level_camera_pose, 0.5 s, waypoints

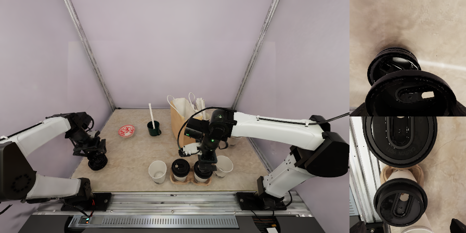R 124 486 271, -7 100 3, 3 -3 100, 94. L -427 550 350, 5 100 3, 98 -6 19, 90. Camera 663, 0 64 77, 100 0 0
R531622318493600503503497600094 L393637338505600503598494519090

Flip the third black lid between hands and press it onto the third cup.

R527616319464593492499508600095 L413630333537593503591463518087
